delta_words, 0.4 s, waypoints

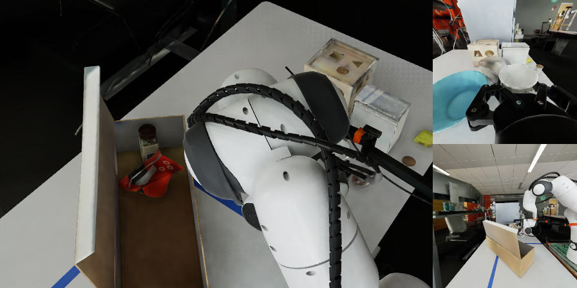R 282 1037 860, 60 32 74, 77 1 -63, 78. Camera 1132, 0 76 65, 100 0 0

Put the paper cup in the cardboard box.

R left 5 up 6 near 16 tipright 1 close 1
